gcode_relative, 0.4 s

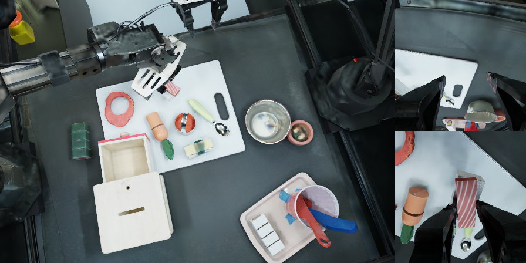R -135 -5 90, -6 1 -100, -62 78 4, 24. L -254 127 94, 29 -4 -96, -18 98 -10, 55. Camera 156 -8 769, -21 7 -97, 26 96 1

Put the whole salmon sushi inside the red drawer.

T1 G91 G1 X24.6 Y-20.7 Z38.5 A2.2 B0.5 C-7.6 S17.2
T2 G91 G1 X32.2 Y-35.0 Z-1.7 A0.0 B0.0 C0.0 S56.4
